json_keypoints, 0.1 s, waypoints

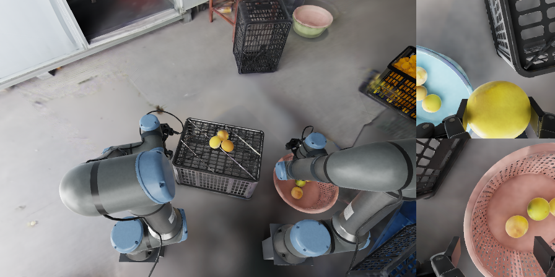R 364 -405 299, 0 0 -100, 41 -91 0, 80. L 393 277 367, 0 0 -100, -40 -92 0, 64. Camera -109 44 1409, 51 0 -86, 2 -100 1
{"right": {"points": [364.0, -405.5, 419.2, 343.6, -359.6, 299.3, 384.1, -450.9, 299.1]}, "left": {"points": [393.3, 277.0, 486.7, 376.2, 238.5, 366.7, 409.9, 315.5, 366.6]}}

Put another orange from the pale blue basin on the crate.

{"right": {"points": [326.9, -501.0, 335.9, 313.3, -452.6, 216.0, 340.7, -549.0, 215.8]}, "left": {"points": [415.0, 144.1, 499.4, 408.4, 122.1, 379.4, 421.5, 166.2, 379.4]}}
